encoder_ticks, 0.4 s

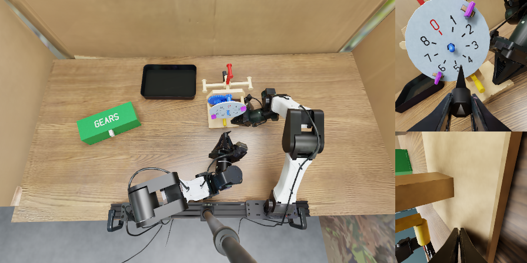R joints -3 129 80 -49 -56 -9, 379 -126 24, -3 83 -55, 2 -55 -83, 0. L joints -71 106 39 50 -63 17, 266 -68 138, 98 -12 -14, -18 -83 -53, 20. Camera 33 34 893, 33 1 -94, -1 -100 -1
2019,3514,2961,1487,1407,1951,0,1236,3249,2490,2615,1330,2243,20

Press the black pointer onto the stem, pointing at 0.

2017,3537,2954,1489,1469,1951,0,1244,3337,2562,2778,1261,2132,9
